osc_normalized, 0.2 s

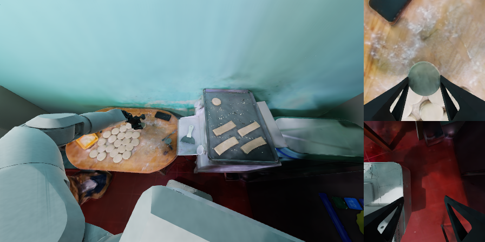R 43 -382 -237, 35 0 -94, 0 -100 0, 89. L 478 594 58, 22 -26 -94, -75 -66 0, 63. Base. Head 18 58. Camera 141 73 925, 50 18 -85, 33 -94 -1

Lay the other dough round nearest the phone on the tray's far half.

[0.000, 0.000, 0.000, 0.000, 0.000, 0.000, -0.98, 0.015, -0.077, 0.050, 0.006, 0.010, 0.005, -0.38, 0.000, 0.000, 0.000, 0.000, 0.000]
